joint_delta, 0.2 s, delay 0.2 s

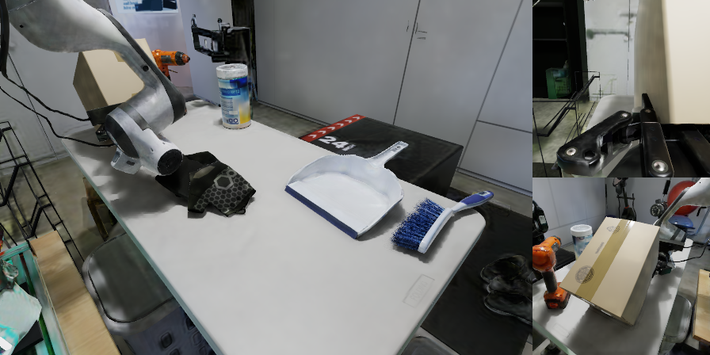R joints 26 14 -17 -145 98 87 20, 381 328 117, -4 100 3, 100 4 0, 5. Camera 165 -593 434, 57 62 -54, 73 -69 -3

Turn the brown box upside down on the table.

R502475499483515524509495
